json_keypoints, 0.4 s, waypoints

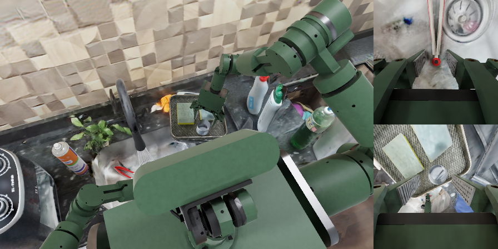R 488 -208 135, 6 10 -99, -71 -70 -11, 69. L 376 51 -158, 16 16 -97, 70 -71 0, 43. Base. Camera 17 53 1031, 46 -18 -87, -36 -93 0
{"right": {"points": [480.6, -219.2, 253.7, 519.5, -176.5, 139.5, 456.1, -238.6, 129.6]}, "left": {"points": [356.5, 31.9, -41.3, 398.4, 28.5, -158.1, 353.9, 73.3, -158.3]}, "base": [0.0, 0.0, 0.000]}

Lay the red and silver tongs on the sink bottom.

{"right": {"points": [480.6, -219.2, 253.7, 519.6, -176.4, 139.5, 455.9, -238.8, 129.6]}, "left": {"points": [355.5, 31.6, -33.0, 397.5, 27.9, -149.8, 352.4, 73.4, -149.9]}}
